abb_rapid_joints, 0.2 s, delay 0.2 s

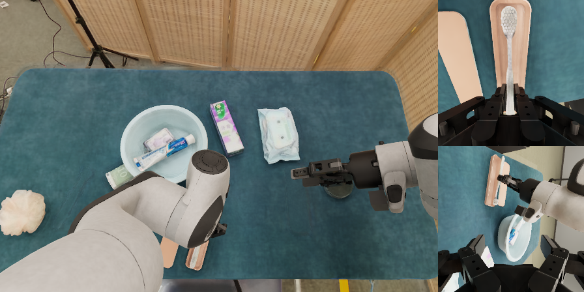R joints 51 -18 -71 -142 39 109 94, 403 -215 252, -3 84 -54, -2 54 84, 76. L joints -54 9 17 -146 -15 134 -56, 285 15 60, -34 8 -94, -22 -97 0, 9. Camera 234 -28 862, 36 0 -93, 4 -100 1
T_ROB_R: MoveAbsJ [50.6,-17.6,-70.6,-142.5,39.1,109.2,94.3], vmax, fine, tool0;
T_ROB_R: g_MoveTo 75.7;
T_ROB_L: MoveAbsJ [-53.7,9.4,17.1,-145.6,-15.0,134.4,-56.0], vmax, fine, tool0;
T_ROB_L: g_MoveTo 9.5;

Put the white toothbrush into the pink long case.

T_ROB_R: g_MoveTo 75.5;
T_ROB_L: MoveAbsJ [-53.7,11.7,16.7,-145.3,-16.4,136.2,-54.4], vmax, fine, tool0;
T_ROB_L: g_MoveTo 0.2;
